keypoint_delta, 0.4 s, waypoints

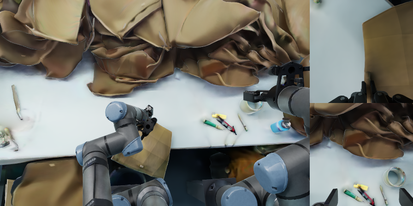R 379 694 256, -2 90 44, 100 -2 8, 88. L 9 1021 232, 40 91 11, -54 33 -78, 9. Camera 1096, 3 95 30, 100 -3 0

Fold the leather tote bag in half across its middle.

L516486527502498502492505488
